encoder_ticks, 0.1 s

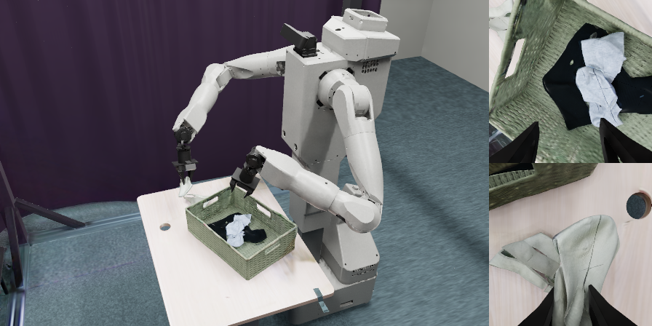R joints -67 -42 87 93 -19 -40 51, 591 -60 133, 6 33 -94, 100 2 7, 25. L joints 10 47 -25 -129 -39 6 86, 426 157 190, 23 -28 -93, -73 59 -35, 51. Camera 895 1494 1302, -28 -77 -56, -94 34 0
1281,1574,3039,3103,1828,1591,2632,25,2159,2582,1761,583,1601,2119,3032,51

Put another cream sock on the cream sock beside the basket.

1319,1551,3040,3177,1842,1549,2560,0,2159,2582,1761,583,1601,2119,3032,52
